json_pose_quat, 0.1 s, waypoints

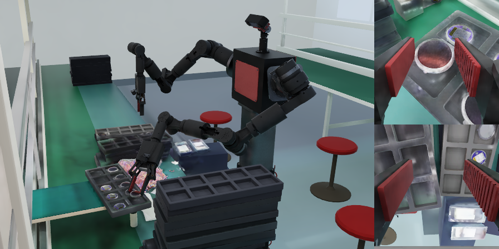R 446 -450 260, 2 -3 -100, -3 -100 3, 55. L 658 330 198, 52 62 -58, 76 -65 -1, 44. Camera 938 1675 970, -32 -88 -34, -94 34 0
{"right": {"position": [0.446, -0.450, 0.260], "rotation": [0.016, 1.000, -0.017, 0.009], "gripper": 0.055}, "left": {"position": [0.658, 0.330, 0.198], "rotation": [0.194, -0.809, -0.371, -0.413], "gripper": 0.044}}

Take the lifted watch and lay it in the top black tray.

{"right": {"rotation": [0.016, 1.000, -0.016, 0.009], "gripper": 0.056}, "left": {"position": [0.705, 0.176, 0.229], "rotation": [0.048, -0.875, -0.151, -0.458], "gripper": 0.038}}
